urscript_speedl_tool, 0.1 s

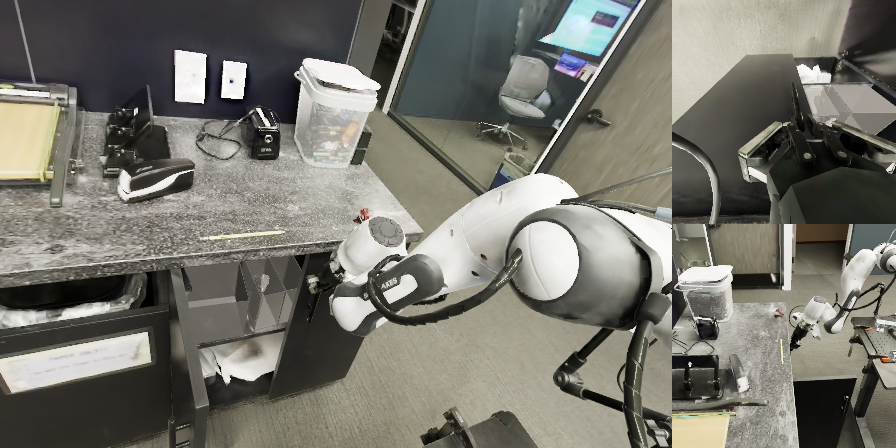R 137 695 659, -16 91 38, -91 1 -41, 22. Camera 551, 15 59 80, 97 -25 0

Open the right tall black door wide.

speedl(in_tool([0.002, 0.001, -0.006, 0.01, 0.00, 0.03]), a=5)
rq_move(255)
